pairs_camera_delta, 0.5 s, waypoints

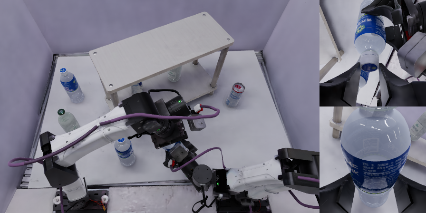R 50 140 859, -57 -67 48, 75 -66 -5, 57. L 11 102 744, 31 30 90, 28 88 -39, 29. Camera 942, 0 -53 -85

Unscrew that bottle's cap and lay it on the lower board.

R: position x=+0 y=+0 z=+1 rotation rx=+0.0 ry=+0.4 rz=-0.4 grip=-41 | L: position x=+1 y=+1 z=-4 rotation rx=-20.9 ry=-20.9 rz=-60.4 grip=-29
